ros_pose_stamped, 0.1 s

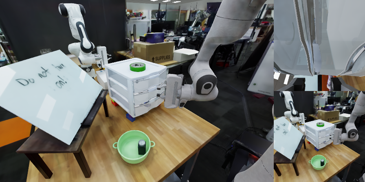R 486 -8 208, 63 77 -1, 0 0 -100, 34. Camera 74 387 536, 74 -45 -50, -54 -84 -3
pose: {position: {x: 0.4862, y: -0.0083, z: 0.2076}, orientation: {x: -0.668, y: 0.238, z: -0.237, w: 0.664}}
gripper: {position: 0.0340}

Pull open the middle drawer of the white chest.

pose: {position: {x: 0.4945, y: -0.0061, z: 0.2085}, orientation: {x: -0.668, y: 0.237, z: -0.236, w: 0.665}}
gripper: {position: 0.0355}
